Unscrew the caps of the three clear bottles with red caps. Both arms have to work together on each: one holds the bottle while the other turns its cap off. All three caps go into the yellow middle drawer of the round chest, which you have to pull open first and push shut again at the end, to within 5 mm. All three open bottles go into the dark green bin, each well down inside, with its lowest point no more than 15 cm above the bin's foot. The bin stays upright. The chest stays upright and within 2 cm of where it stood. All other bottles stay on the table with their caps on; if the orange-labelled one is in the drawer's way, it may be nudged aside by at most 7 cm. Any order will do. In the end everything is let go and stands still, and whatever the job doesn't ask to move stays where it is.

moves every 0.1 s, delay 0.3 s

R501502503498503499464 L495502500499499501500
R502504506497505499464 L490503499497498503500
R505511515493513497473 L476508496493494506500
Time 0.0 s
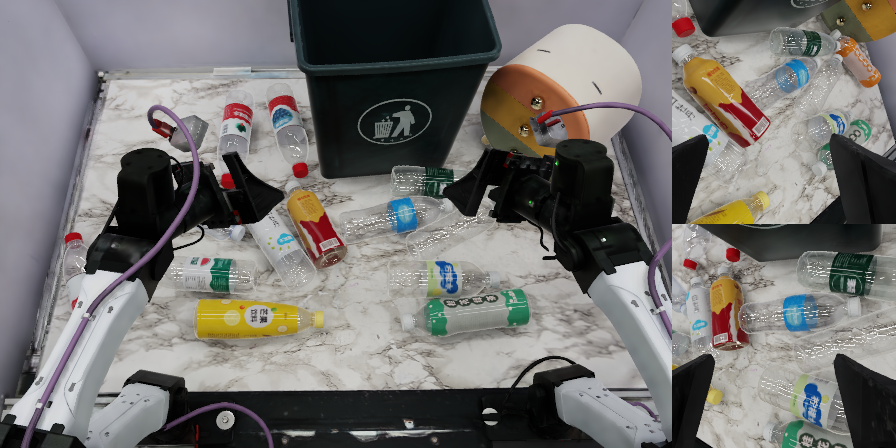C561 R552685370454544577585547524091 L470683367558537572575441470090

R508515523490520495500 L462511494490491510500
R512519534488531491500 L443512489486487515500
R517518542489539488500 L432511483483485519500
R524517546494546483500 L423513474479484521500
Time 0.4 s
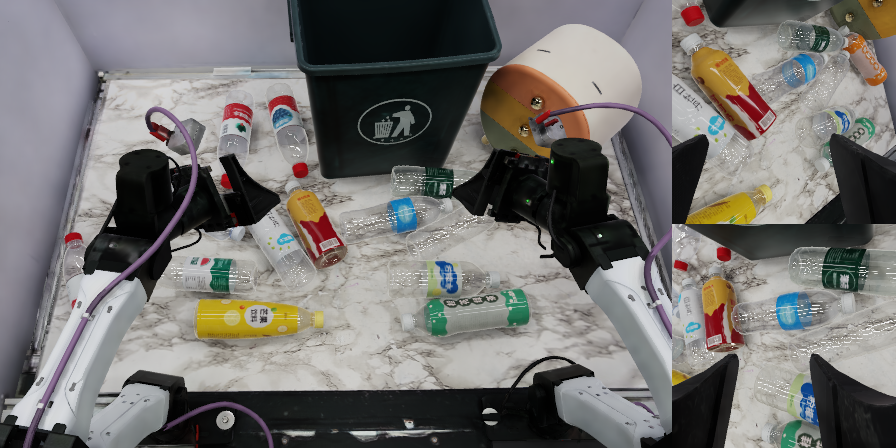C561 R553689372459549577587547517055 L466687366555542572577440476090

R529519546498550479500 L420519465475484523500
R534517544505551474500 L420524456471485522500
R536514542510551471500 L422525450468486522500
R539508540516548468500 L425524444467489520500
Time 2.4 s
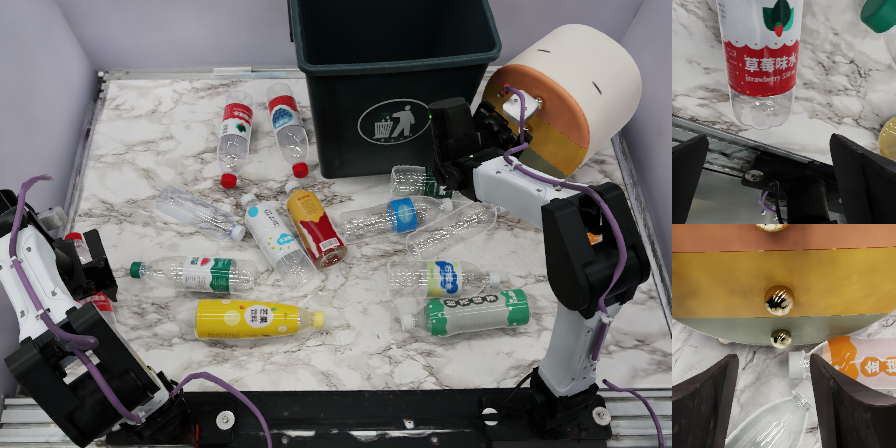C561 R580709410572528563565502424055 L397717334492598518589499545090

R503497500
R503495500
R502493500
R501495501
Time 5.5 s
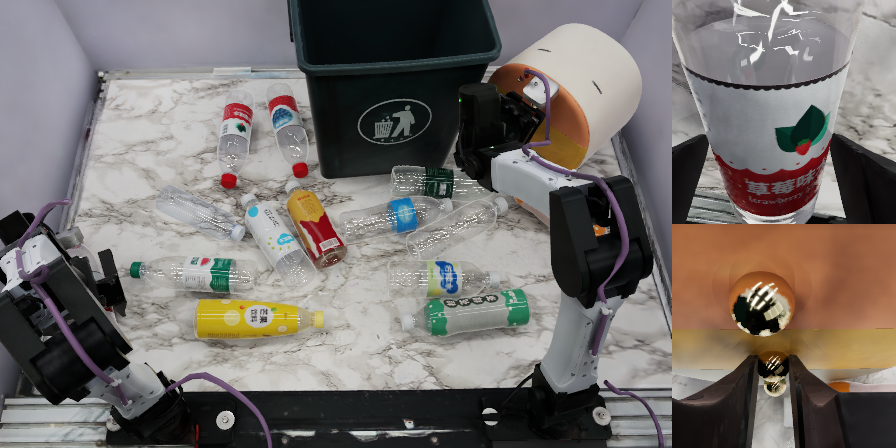C561 R590708418573526563566500425023 L393739336493599514591500541090

R500499501 L500499500501500500488
R500499501 L500499500501500500488
R500499500 L500499501501500500491
hold
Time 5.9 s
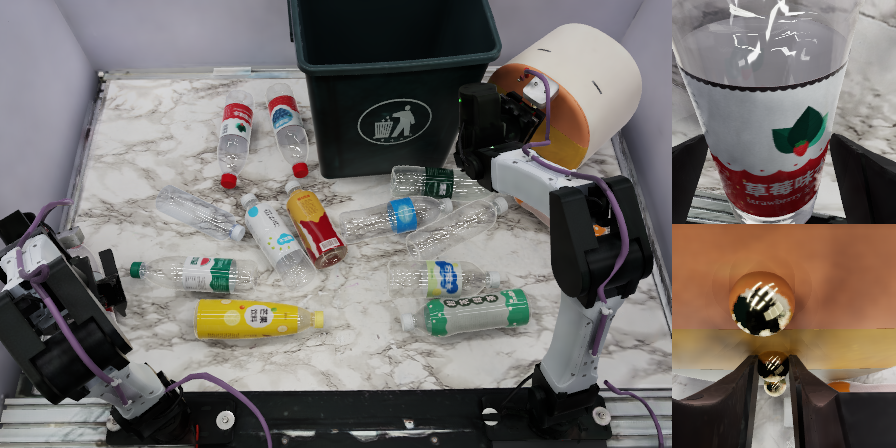C561 R590708418573526563566500425023 L393739336494599514591500541089

hold
hold
R497500498 L500500500500500500460
R494501496 L499499500500500500460
R487501489 L499499500500500500470
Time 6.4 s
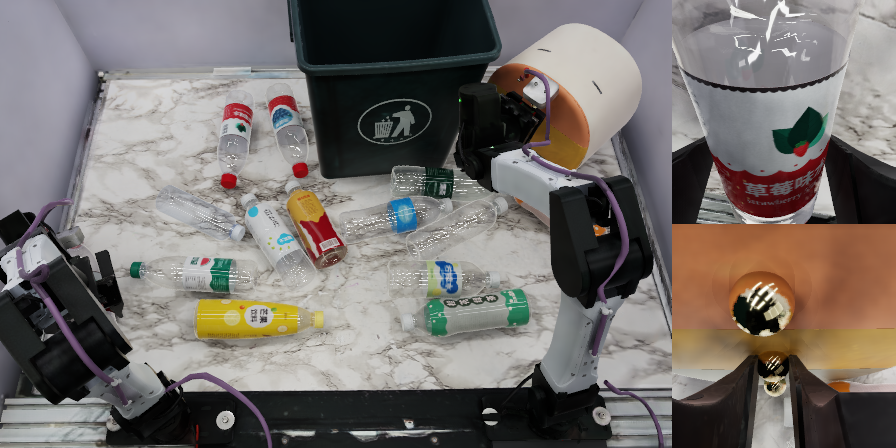C561 R590708418573526563566500425023 L393739336493599514591500541079

R479501483 L500500499500500500486
R473502474 L500494499500500500486
R464502466 L501488499500500500486
R463502465 L501473498
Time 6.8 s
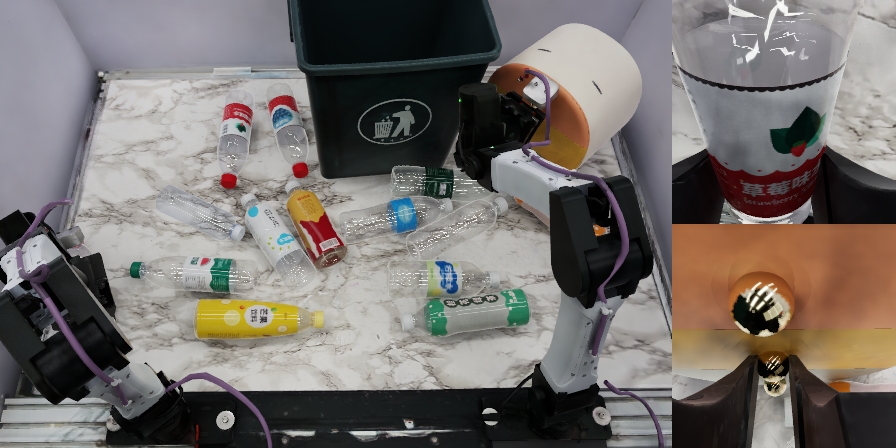C561 R590708418573526563565500424023 L393739336493599514591500541053

R467502467 L502458497
R475502474 L509445508504509502490
R482502478 L518439517508518504490
R488501483 L537442530512534505490
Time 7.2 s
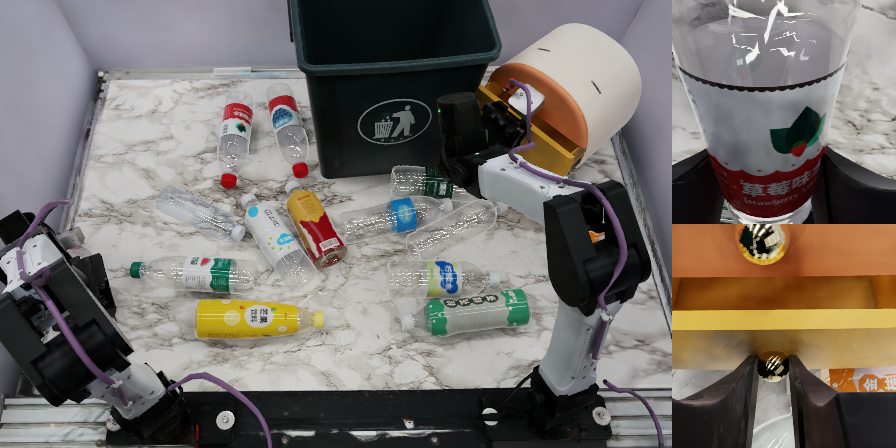C561 R582708412574526563565501424023 L394737336494599513591500541053

R491501486 L551444541516546506490
R493501488499499499528 L560448549520555508490
R494501488499499499528 L563450553523558510490
R492502486498499498525 L565452553526560513490
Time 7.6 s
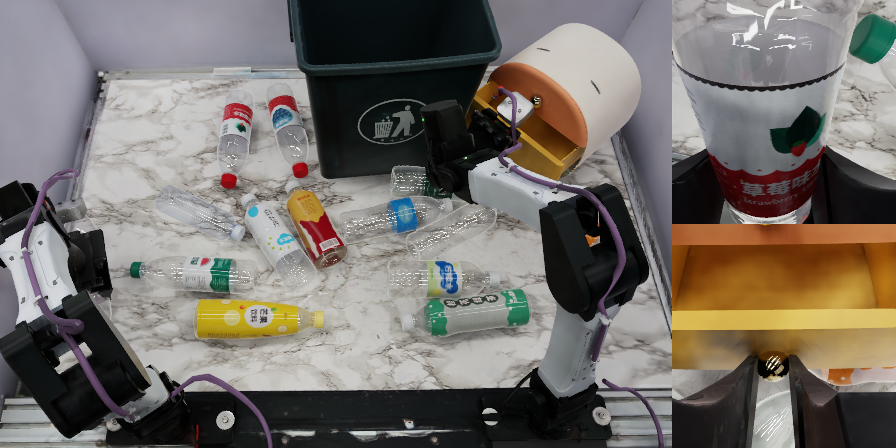C561 R578708408574526563564501424023 L398721342490597524597504524053

R491502483497500496500 L565451556529560515490
R483501475497499497500 L566449558534559517490
R478499469497499499500 L568445559537558519490
R473494466500497511500 L571441557540555520490
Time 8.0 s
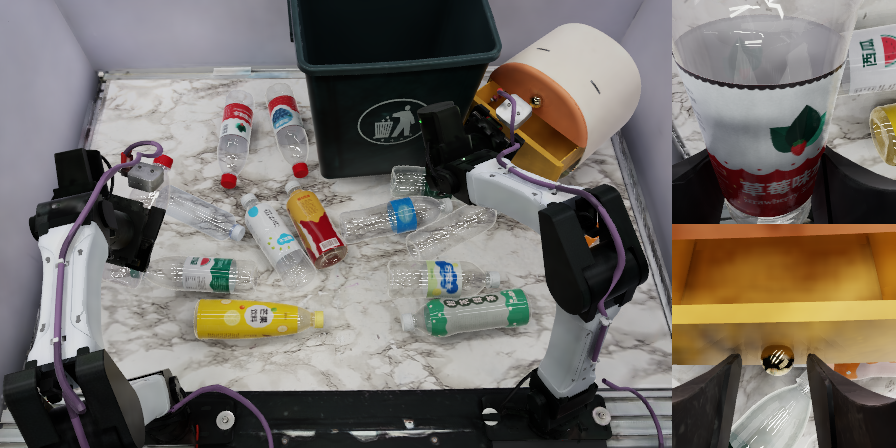C561 R576708408572527564565504424050 L418709355502590544594514468053

R471489465502495522500 L573439554542553521490
R474484470504493536500 L574436549545549522490
R474484474504491545500 L574434546547546523490
R474490475501488550500 L570435539547539522490
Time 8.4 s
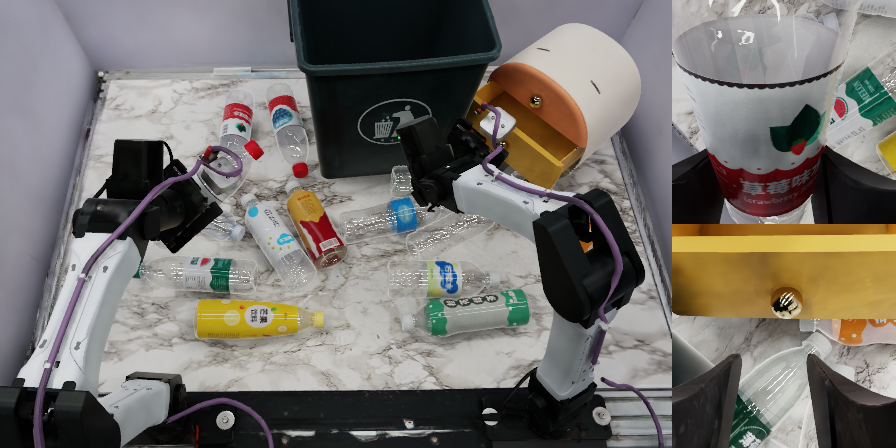C561 R567710402567532567568508427050 L439699368520576562558541430053

R472497477499486551500 L565438533546533521490
R472499477498483551521 L554447527541525518490
R469496477498481551521 L545457523536519515490
R465488476501477551515 L531467518527512511490
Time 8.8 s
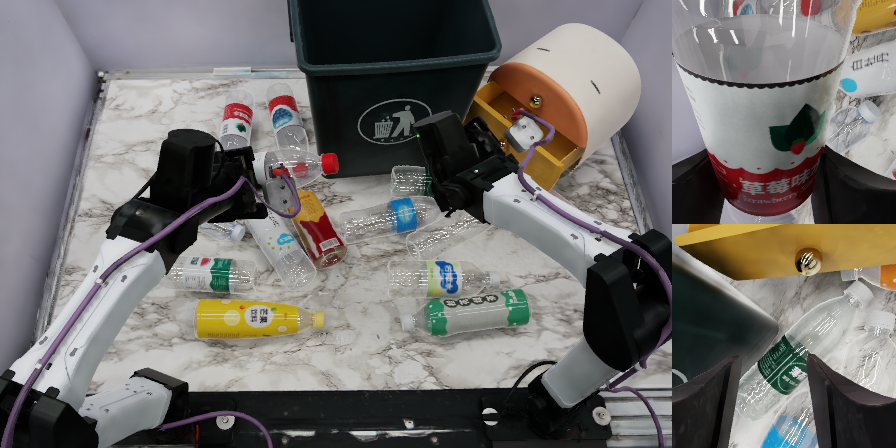C561 R559701396542550576562545436050 L462685378540556573513575435053

R462480477504475551500 L521472514522507507490
R462474473506472549500 L512477511515504504490
R462469470508469547500 L507483508511502502490
R463463465511466544500 L504488506507501500490
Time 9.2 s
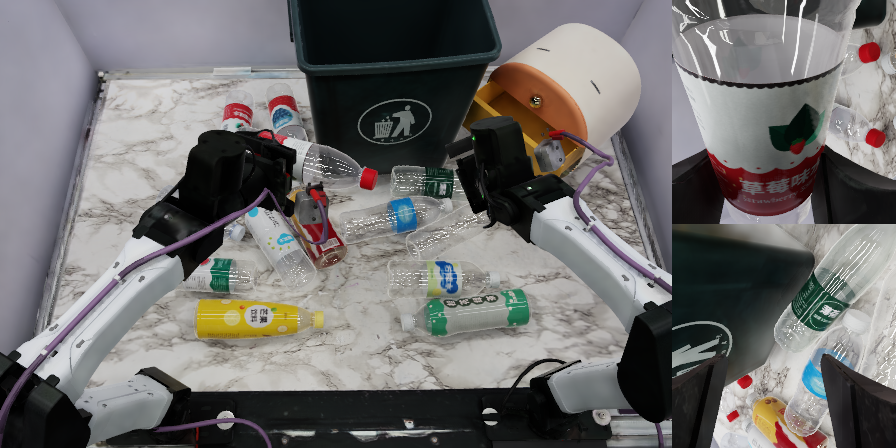C561 R554699390504561579540571443071 L476677382550541576490590458053

R465458460514463542500 L503490506506500500490
R467454454517459537500 L503491505505500499490
R469450449520457534500 L503492505504500499490
R470451447522457527500 L503493504504500499490
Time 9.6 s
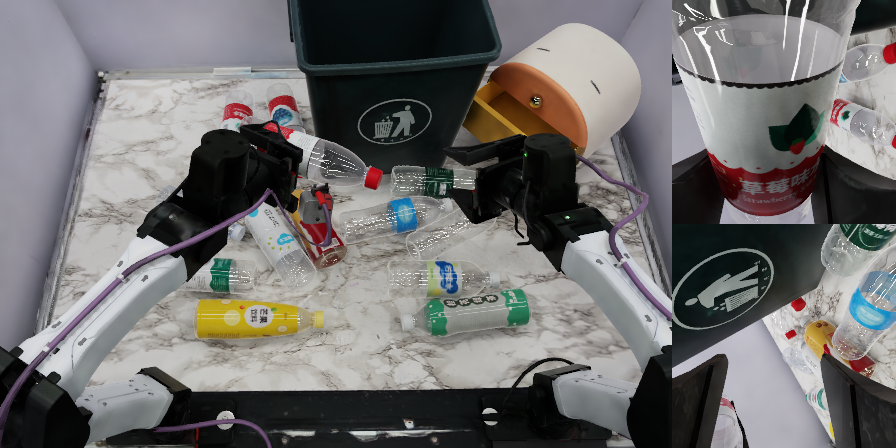C561 R547693382461549578514587453071 L477674384550537578486593465053

R472454446523458521500 L503496502
R468461455522463515500 L502497501
R466468465520468510500
R465483482514478506500
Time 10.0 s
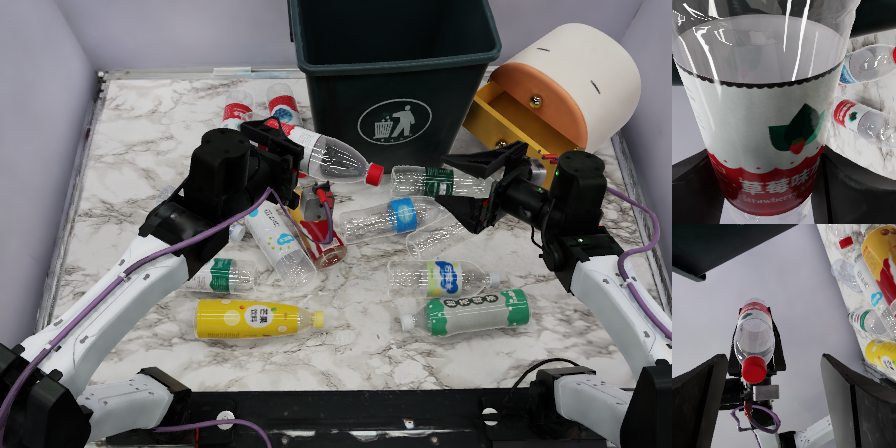C561 R540681371426520564496594467071 L478672385550534579487594468053

R465493494509486503500 L499502500
R474494502507494501500 L499502499
R481492507507499500500 L499502500
R489492508506502500500 L499502500
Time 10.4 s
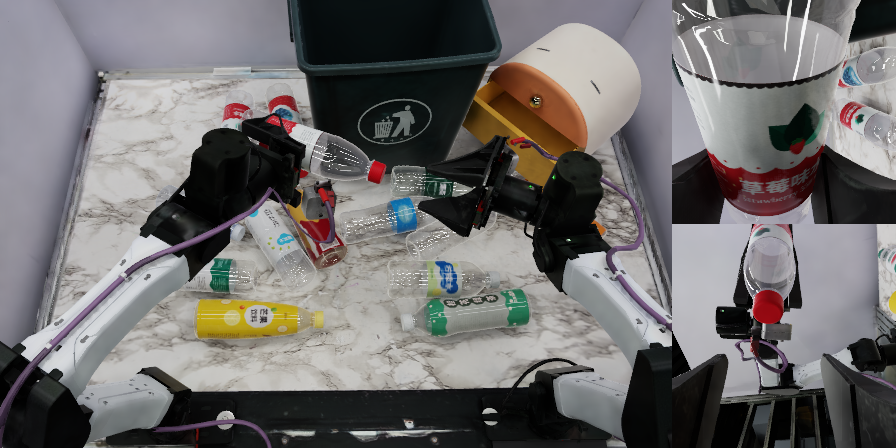C561 R531673363409502542493597478071 L478671385551532580487594470053

R494496508505503500500
R496499507504503500500
R497499507504502499500
R497500506504502499500
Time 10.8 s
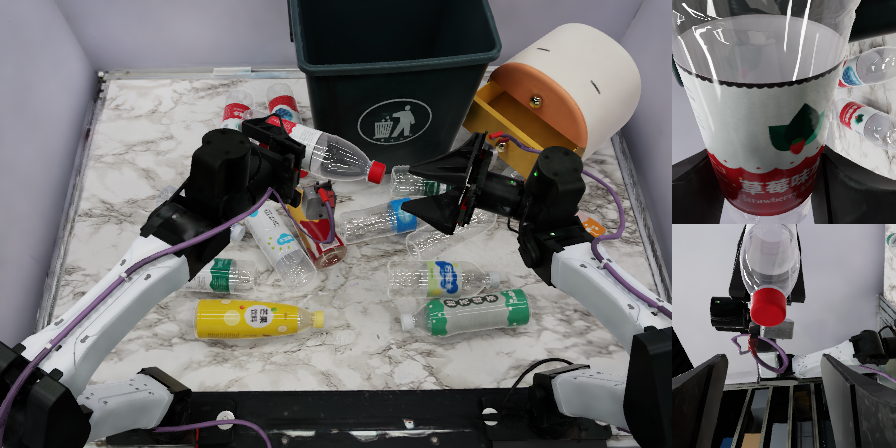C561 R525672362407501537493598480071 L478671385551532580487594470053

R497500505503502499500
R497500504503501499500
R498499503504501499500
R499499502504500500500
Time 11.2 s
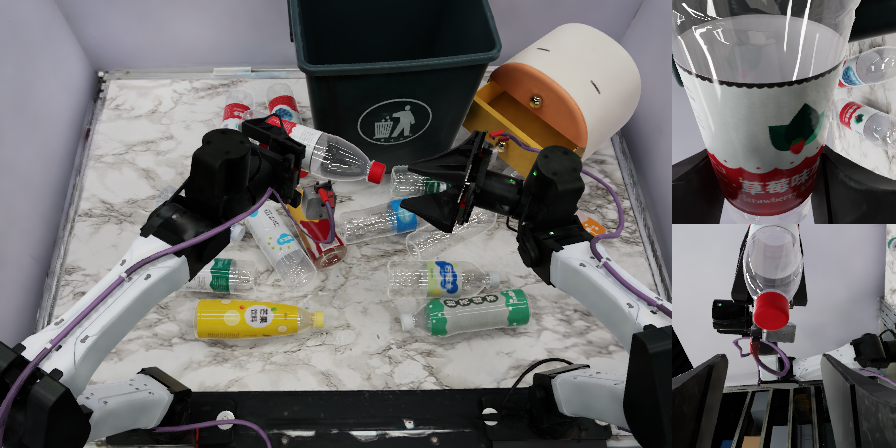C561 R525672363408500538492598480071 L478671385551533580487594470053

hold
hold
hold
hold
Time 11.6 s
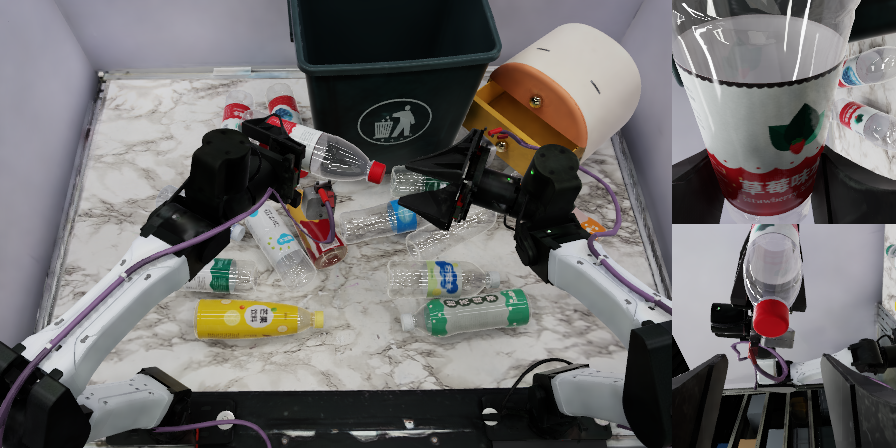C561 R524672364408500539493598483071 L478671385551533580487594470053

hold
hold
hold
hold
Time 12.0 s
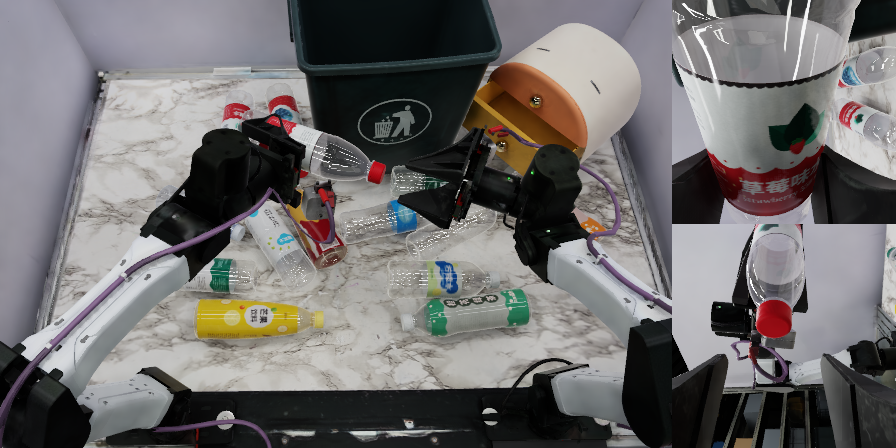C561 R524671365408499539492599485071 L478671385551533580487594470053

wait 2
R496501501
R491500502
R485500506
R481497510
R480494514
R481491514502502501500
R484492513502503502500
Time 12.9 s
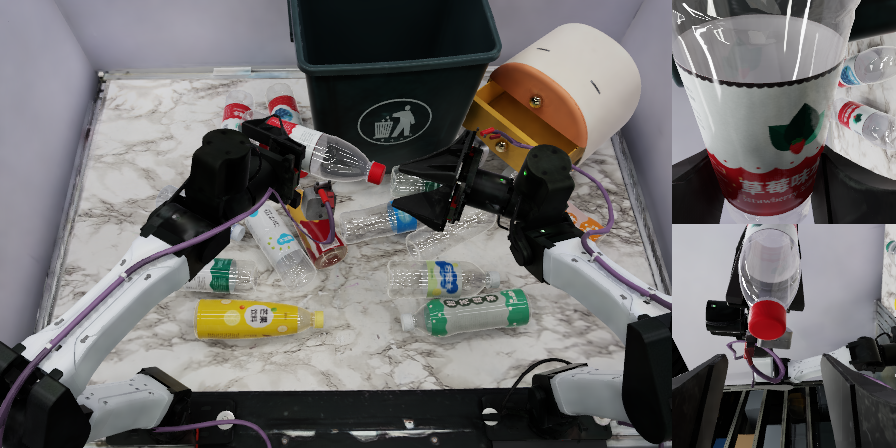C561 R521673364407500537493598483071 L478672385551533580487594469053

R488492512502503502500
R492493510502503501484
R495491509501503501484
R497491507501503501460
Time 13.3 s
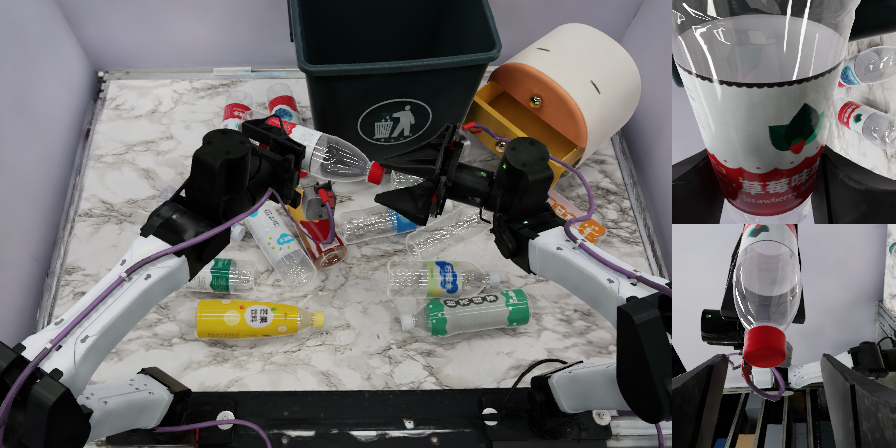C561 R515673366407500536494598482071 L478672385551533580487594469053

R499493506501502501460
R499495505500502501466
R500496505500502501485
R500496505500502501485
